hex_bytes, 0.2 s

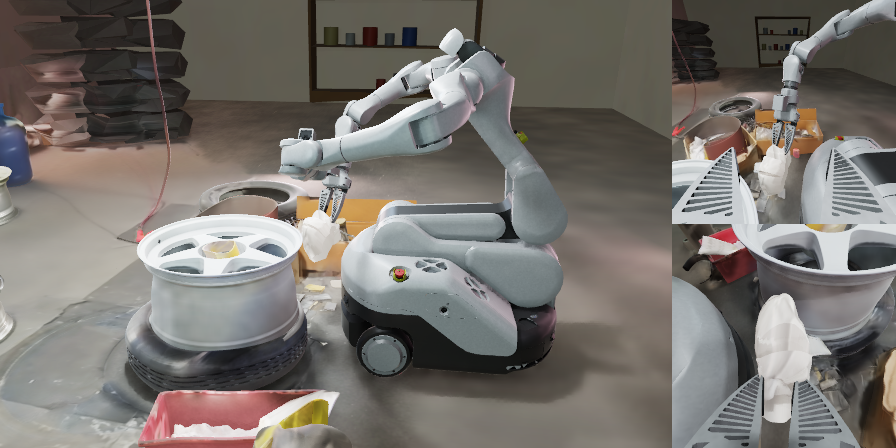R -30 694 1958, -22 86 -45, -84 7 53, 38. L -57 458 1692, 13 37 92, 99 0 -14, 118. Camera 1073, 0 34 94, 100 0 0

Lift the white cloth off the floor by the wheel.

8737DC7A083A84D796C3980080080080080080000A
